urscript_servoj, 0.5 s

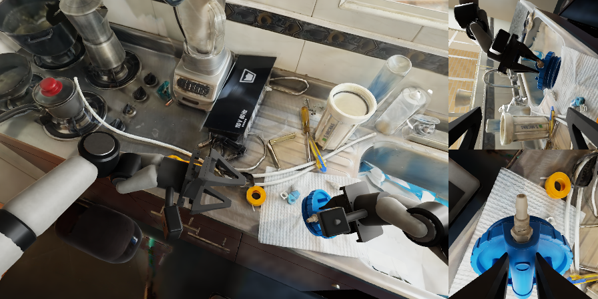R joints -61 39 -65 -104 1 6 -60, 435 24 139, -2 47 -88, 78 56 28, 24. L joints -12 90 -14 -108 -20 -72 4, 374 219 239, 17 -95 -25, -28 20 -94, 81. Camera 217 170 706, 44 18 -88, 37 -93 -1
servoj([-1.0618, 0.6856, -1.1390, -1.8107, 0.0163, 0.1077, -1.0386]) # right
rq_move(186) # right
servoj([-0.2120, 1.5739, -0.2477, -1.8767, -0.3429, -1.2630, 0.0616]) # left
rq_move(26) # left

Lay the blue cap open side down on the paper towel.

servoj([-1.2102, 0.4822, -1.3318, -1.7778, -0.3301, 0.3658, -1.2011]) # right
rq_move(255) # right
servoj([-0.2104, 1.5757, -0.2477, -1.8776, -0.3420, -1.2600, 0.0634]) # left
rq_move(25) # left
